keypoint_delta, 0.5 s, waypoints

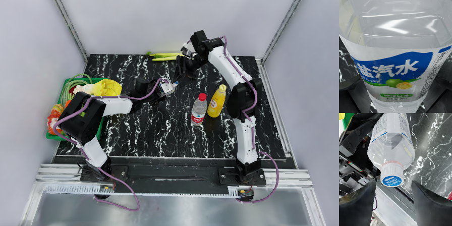R 36 681 583, -67 74 5, 74 66 16, 49. L -60 784 596, 58 49 65, 44 48 -76, 56. Camera 884, 0 85 52, 100 0 0

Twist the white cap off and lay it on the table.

R495506500494494498500502498 L500500500482480531518520469
